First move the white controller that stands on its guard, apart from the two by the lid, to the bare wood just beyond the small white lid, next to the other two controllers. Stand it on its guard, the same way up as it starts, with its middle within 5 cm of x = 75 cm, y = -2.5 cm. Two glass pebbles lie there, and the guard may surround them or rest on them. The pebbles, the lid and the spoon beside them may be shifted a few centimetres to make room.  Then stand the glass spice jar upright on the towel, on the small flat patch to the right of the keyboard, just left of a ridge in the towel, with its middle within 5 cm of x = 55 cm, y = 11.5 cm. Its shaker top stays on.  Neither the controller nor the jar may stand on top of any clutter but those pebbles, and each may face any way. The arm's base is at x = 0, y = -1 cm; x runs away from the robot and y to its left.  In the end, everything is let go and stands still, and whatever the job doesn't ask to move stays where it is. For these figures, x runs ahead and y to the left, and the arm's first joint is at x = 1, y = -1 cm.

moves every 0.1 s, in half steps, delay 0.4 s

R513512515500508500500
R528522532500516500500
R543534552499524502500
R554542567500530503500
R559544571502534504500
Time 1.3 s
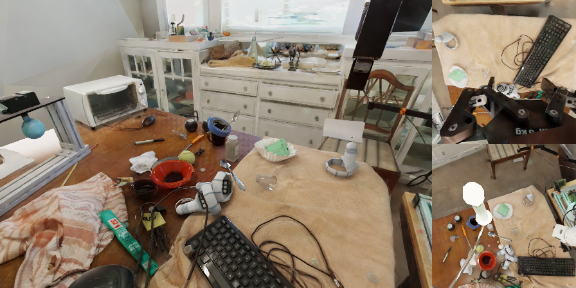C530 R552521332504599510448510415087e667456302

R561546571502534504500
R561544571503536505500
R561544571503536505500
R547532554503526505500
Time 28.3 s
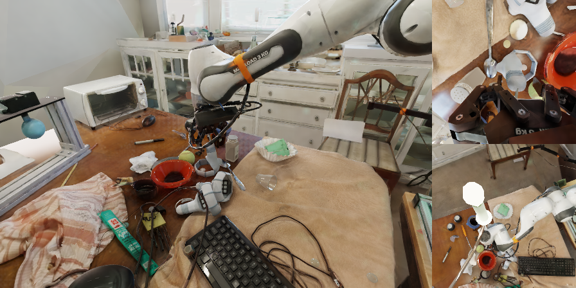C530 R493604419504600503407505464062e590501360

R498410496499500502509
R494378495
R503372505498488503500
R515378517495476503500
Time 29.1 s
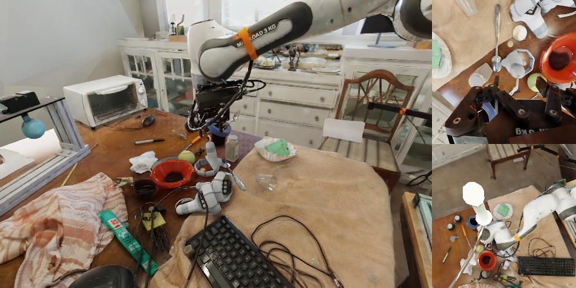C530 R495587420506600504407507463072e593494358

R553518552493444509500
R547518550494442511500
R528512532495458509500
R517522524497466510500
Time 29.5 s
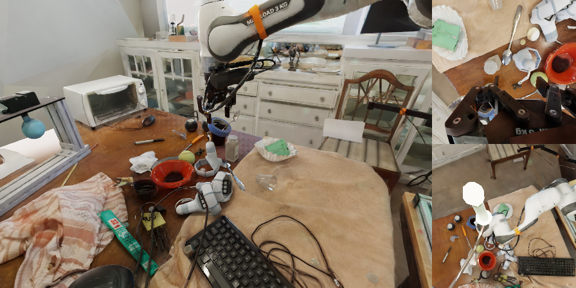C530 R503579427506600503417506444072e598489360

R505530516498472509500
R500536513500474510500
R499536514500478510500
R498532516500482510500
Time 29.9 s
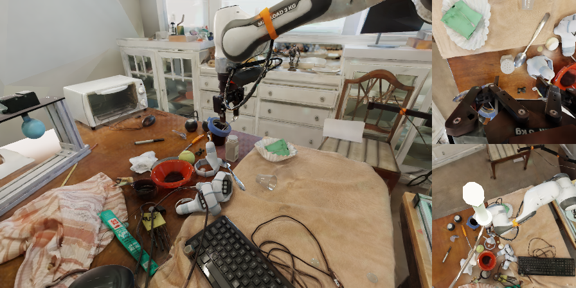C530 R513581435505600501432504426072e604487364

R492528514500486510500
R487526510500490510500
R481526508501492508500
R479528507501494508500
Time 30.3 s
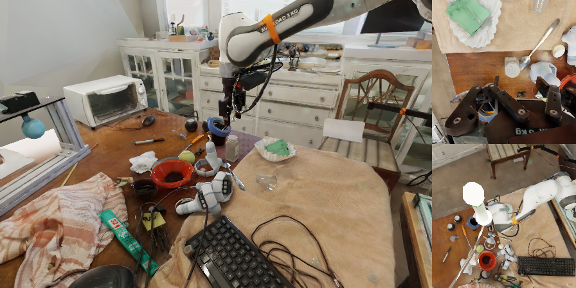C530 R516586436504600500440503420072e605487365

R478528508501494508500
R477528510501494508500
R477522513501496508500
R477518513501496508500
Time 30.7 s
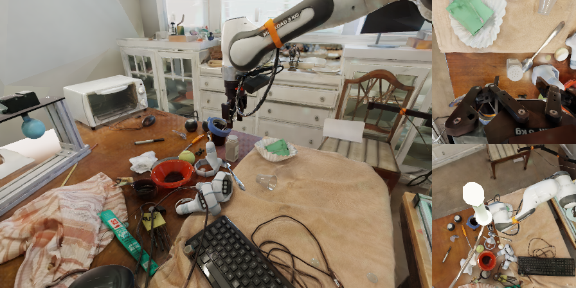C530 R517589437504600500443502418072e606487366

R477514513501496508500
R477512513501496508500
R477510513501496508500
R477510513501496508500
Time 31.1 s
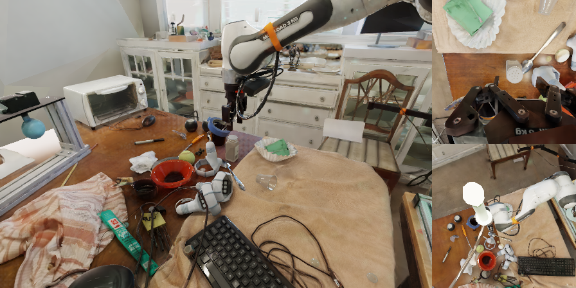C530 R517591436504600499443502418072e606488366

R480510512501496508500
R485508509
R489504507
R493500502
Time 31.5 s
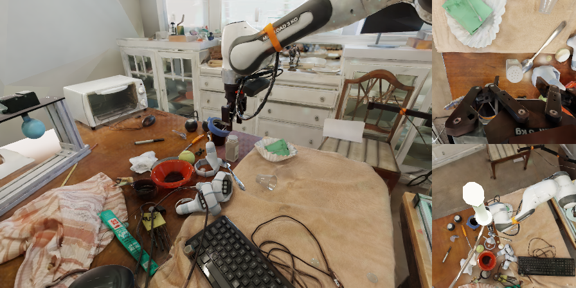C530 R517591437503600500444501417072e606488366

R494496501
R497496500
hold
hold
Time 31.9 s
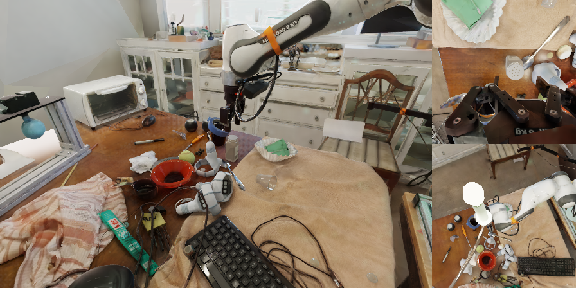C530 R515593438500600500445500417072e606489367

hold
hold
R501520498
R501540498
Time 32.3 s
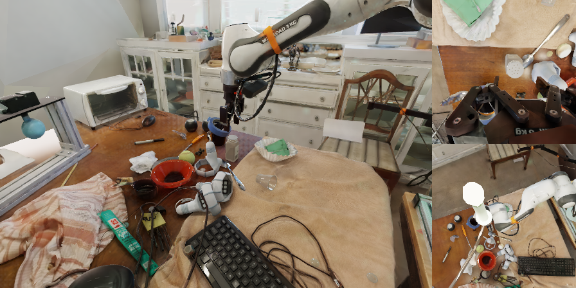C530 R514592438499600500445500416072e606489368

R501564498500498497500
R499580502
R498590503503496500500
R498590506503496500500
R499576507506496499500
R501560508506496499500
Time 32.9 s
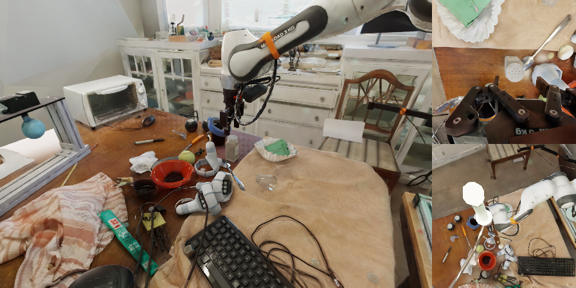C530 R514597437500600499445499416072e605491369

R500534510507496498460
R501514511507496498460
R501502511507496498460
R500496513508498496460
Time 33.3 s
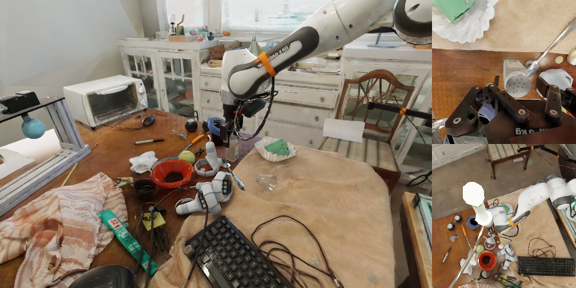C530 R514611437499600497446497416072e603497371

R501498511508498496460
R503498510508498496460
R501498508507498498460
R501498506504500498460
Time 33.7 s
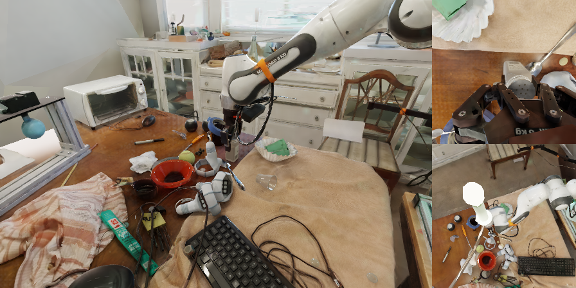C530 R514614437499600497447497415045e602499372

hold
hold
hold
hold
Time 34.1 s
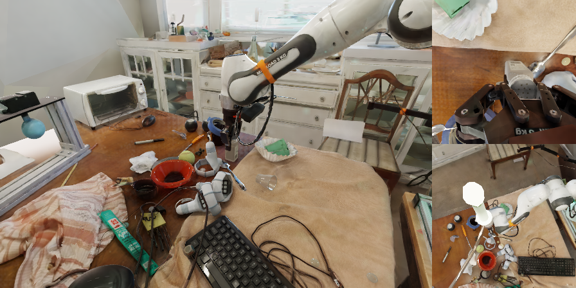C530 R514614438500600499448499415041e602499372

R501476498
R500452497
R500408497
R503370492
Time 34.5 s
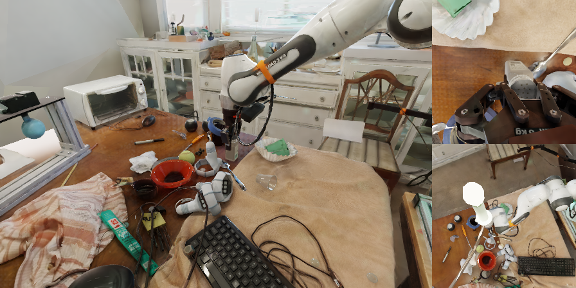C530 R514614438500600500448500414041e601499371

R507356488
R509358482
R510402477494500498490
R510446475491500498490
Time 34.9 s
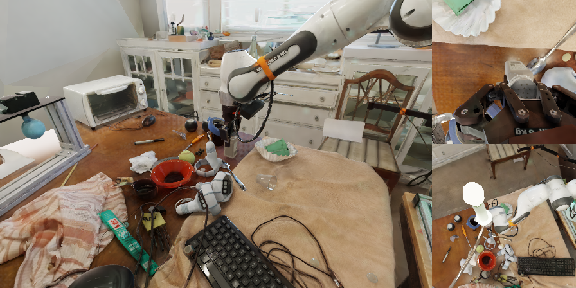C530 R513608440499600502448501415041e602497371

R508482473491500498490
R508498473490500500490
R507500475490500500490
R507498475490502500490
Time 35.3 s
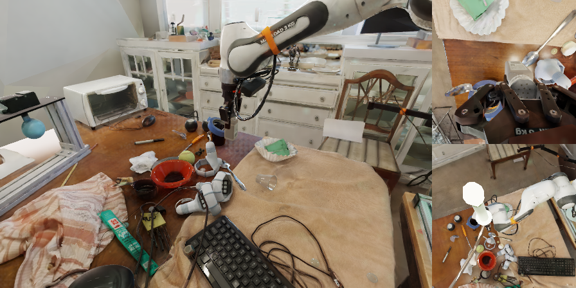C530 R513590441500600504448503415041e605490367

R506496479493500499490
R504496485
R505494491
R505494497
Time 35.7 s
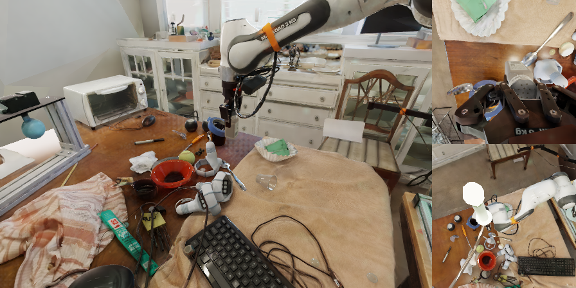C530 R514589440500600503448503415041e605489367

R506494499
R504496501
hold
hold
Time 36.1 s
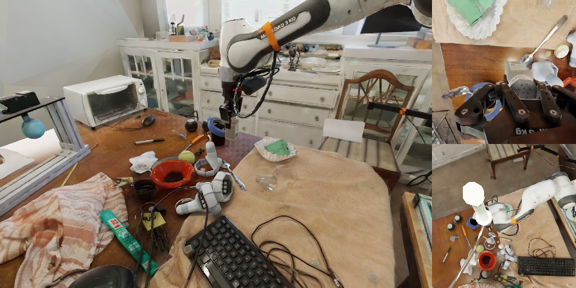C530 R513589438501600501447501415041e605489367

hold
hold
hold
hold
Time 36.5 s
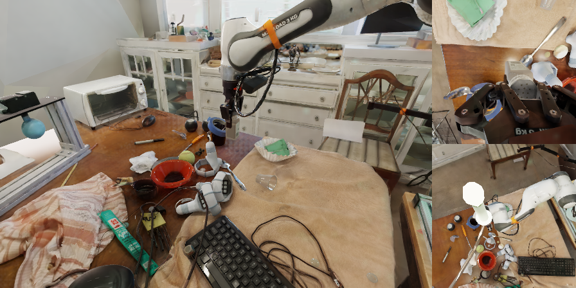C530 R514588438500600500447501415041e606488366

R500498477
R500494454
R501490427
R502486410
R502484403503504502490
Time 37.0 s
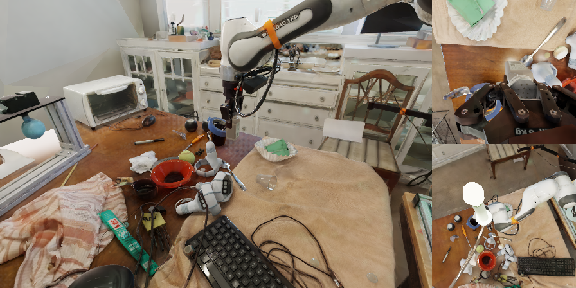C530 R514589438501600500448501415041e606488366

R505484400503506502490
R506484401504506501490
R508484402506508502490
R506488431506508502490
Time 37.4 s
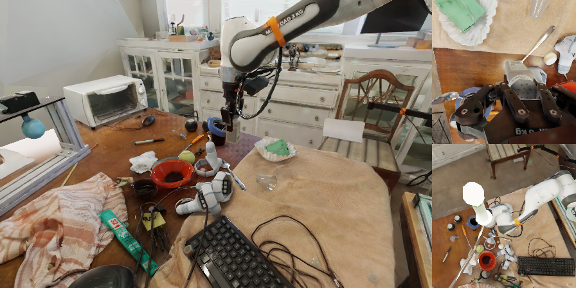C530 R514588428501600498450499413041e607483363

R506488431506508502490
R504488427505508504490
R502488416505506504490
R499490433505506504490
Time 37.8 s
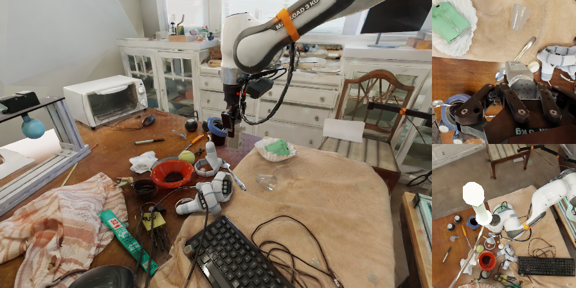C530 R515586413502600498450499413041e610476357

R500488429505506504490
R499486426505508504490
R500486416505508504490
R498488435505506504490
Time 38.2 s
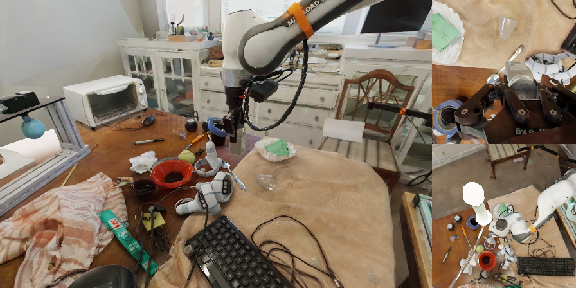C530 R516584402502600498450499413041e612471351

R497486432506506505490
R497484429505506506490
R497484416503508505490
R496486436503508505490
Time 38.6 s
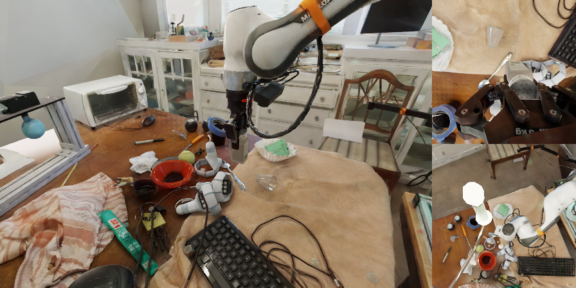C530 R516583390503600498450499413041e615468346

R497496432505508504490
R495506428503506505490
R495514422503506505490
R493538431503506505490
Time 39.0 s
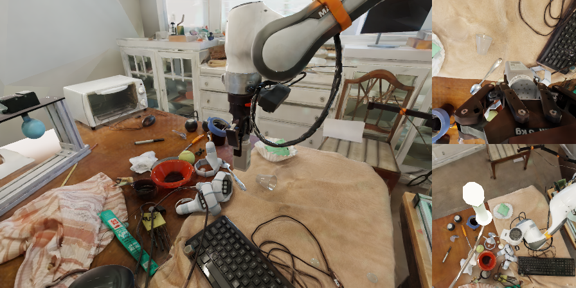C530 R517581379502600498450500413041e617464341

R492560445503508505490
R493566464503508505490
R490582484503506505490
R484588498506504505490
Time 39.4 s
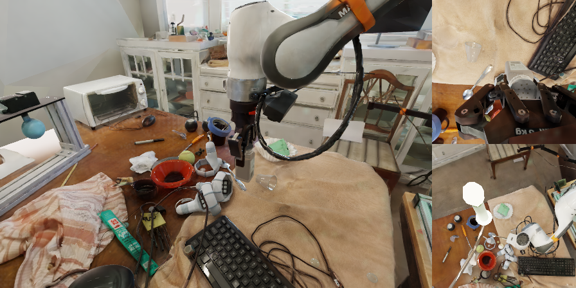C530 R518583367503600498450500413041e618463337

R479588507506504505490
R478566508505504504490
R477556510505504504490
R477548510505504504490
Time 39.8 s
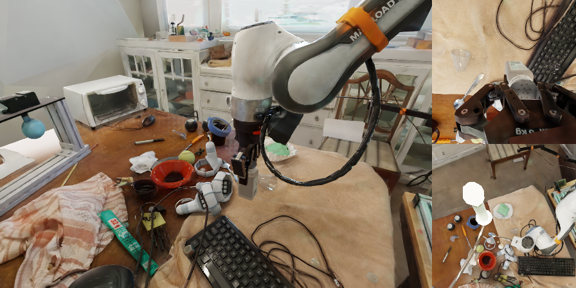C530 R519591360502600498449499414041e617463337

R476544512508504503490
R475540509508504503490
R475538509506504505490
R475526509506504505490
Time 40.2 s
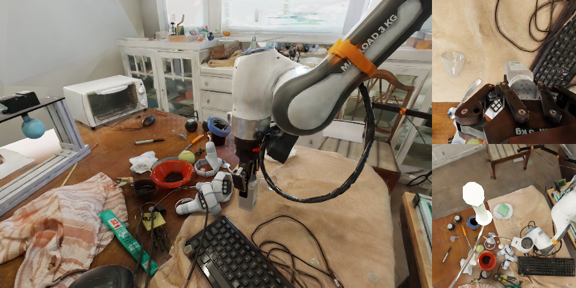C530 R520601360502600497449499414041e613466340

R477524510506504505490
R477524510505504504490
R478526508505502504490
R478530508505502504490
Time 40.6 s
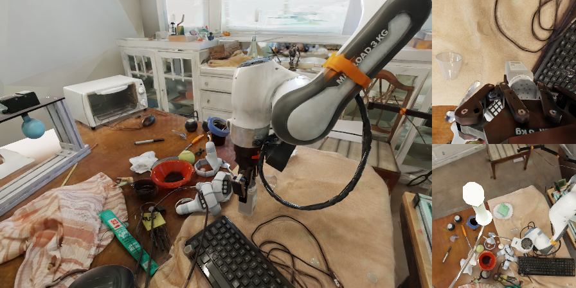C530 R519606360502600498449499414041e610468341

R475526509508502503490
R475520509508502503490
R475514509506504505490
R475510509506504505490
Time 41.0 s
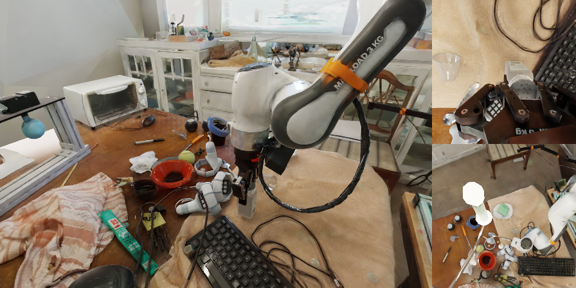C530 R520608360502600497448499414041e609469342

R477510510505504504490
R477510510505504504490
R479510507
R484508505
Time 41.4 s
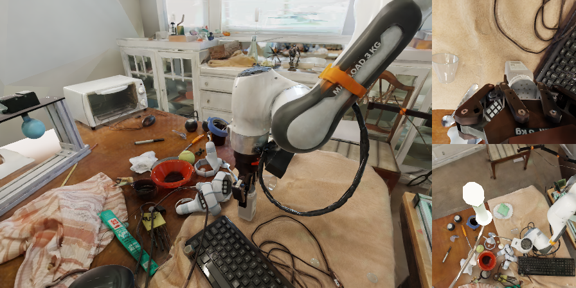C530 R520610360502600498449499414041e608470343

R489504504
R495500503
R499498502
hold
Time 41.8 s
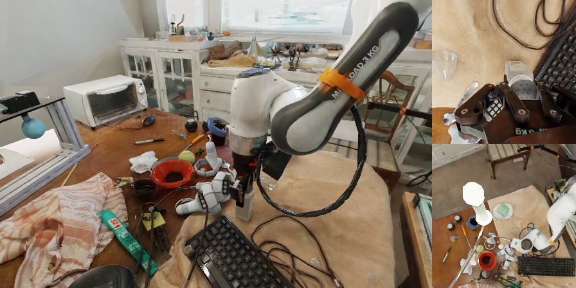C530 R518611361500600499447500415041e607471343

hold
R504498498
R504498498
R504498498
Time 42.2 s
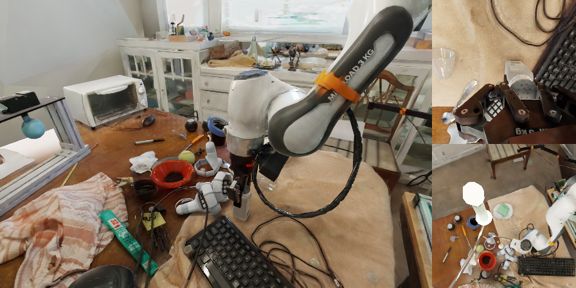C530 R516611361500600500447500415041e606472343

R504498498
R504498498
R504498498
R504498498501498498527
R504498498501498498527
R504498498500500500527
R503498500500500500521
R504498501500500500512
R504498501
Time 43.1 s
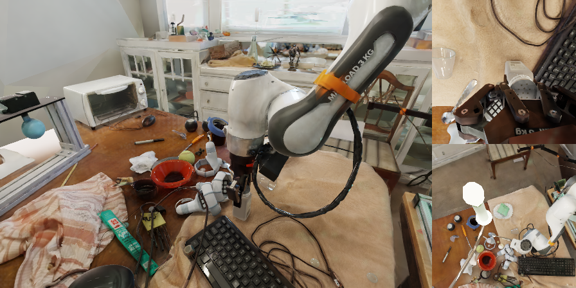C530 R516611361500600500447500415044e606472343

R504498501
R506500499
R504500501
hold
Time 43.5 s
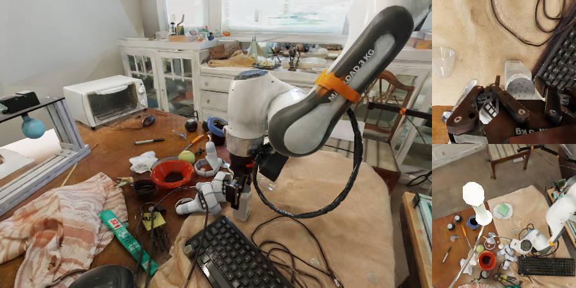C530 R516611361500600500448500415068e606471343

hold
hold
hold
R500476500
R500452500500500500505
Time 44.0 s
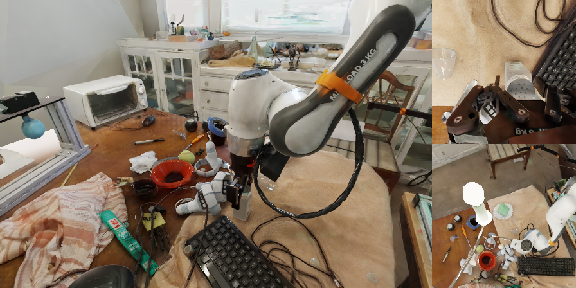C530 R517611361500600500448500415068e607471343

R500410500500500500513
R504376495498500499512
R505366494497500498513
R505368491497498498506
R505410491496496499506
R502452491494496498500
R500486490494496498500
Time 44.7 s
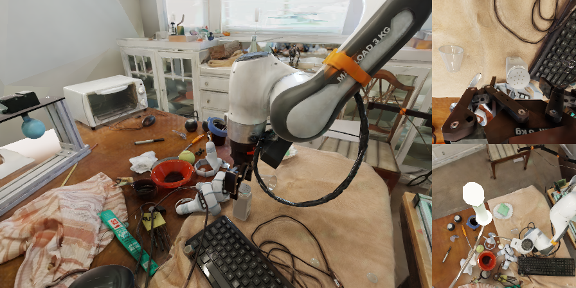C530 R516600362499600502446501416081e611467340

R499504492492496497500
R497508490492496497500
R496506492491496498500
R493506492493498499500
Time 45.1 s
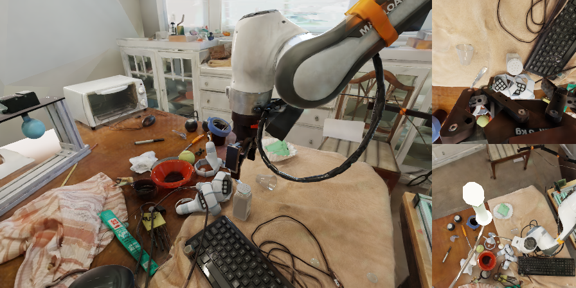C530 R517585362499600503446502416088e619462334

R492504497
R491502498
R493500499
R494498501
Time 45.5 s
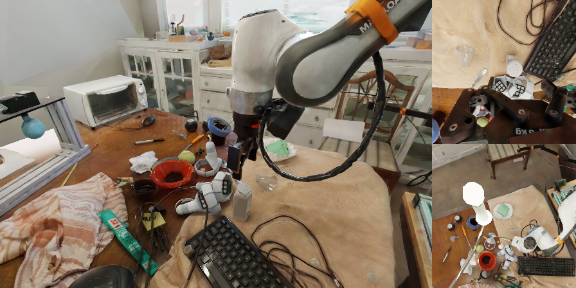C530 R518585362500600502447501415088e619462334

hold
hold
hold
hold
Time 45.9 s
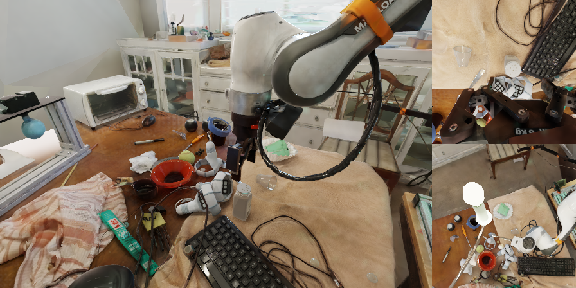C530 R517586361500600500447500415088e618462335

hold
hold
hold
hold
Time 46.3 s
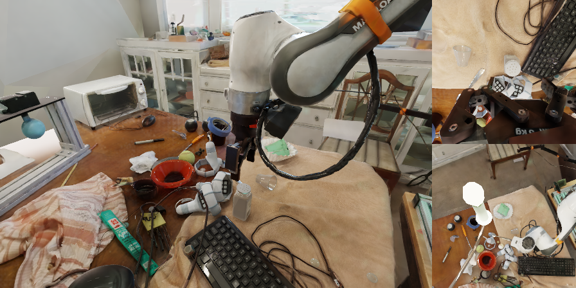C530 R516586361500600500447500415088e618462335

hold
hold
hold
hold
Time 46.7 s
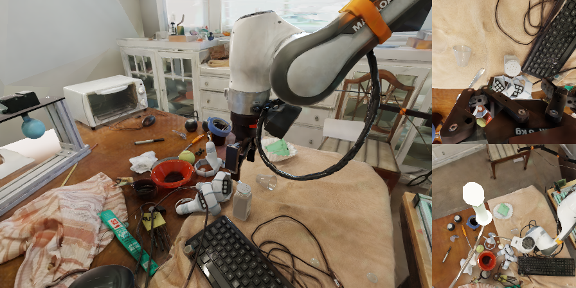C530 R516586361500600500447500415088e618462335

hold
hold
hold
hold
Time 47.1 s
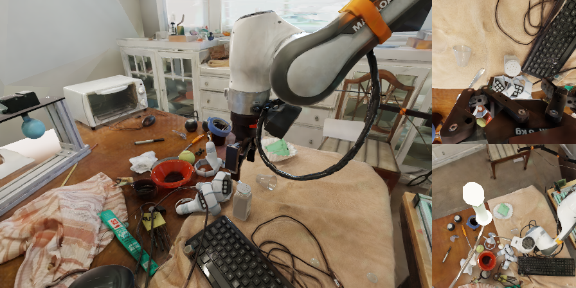C530 R516586361500600500447500415088e618462335

done
